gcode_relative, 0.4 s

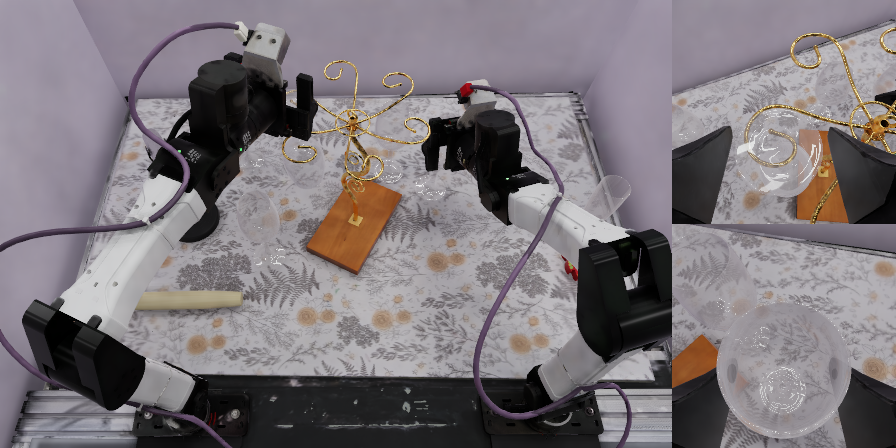R 469 -166 180, 89 27 -36, 26 -96 -8, 76. L 412 113 360, 88 -41 -23, -42 -91 2, 81. Camera -169 26 934, 52 2 -86, 0 -100 -3

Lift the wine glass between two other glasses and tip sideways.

T1 G91 G1 X-40.9 Y-8.6 Z37.9 A10.1 B1.8 C-2.7 S60.9
T2 G91 G1 X-5.5 Y2.7 Z4.8 A0.1 B2.3 C0.4 S80.9
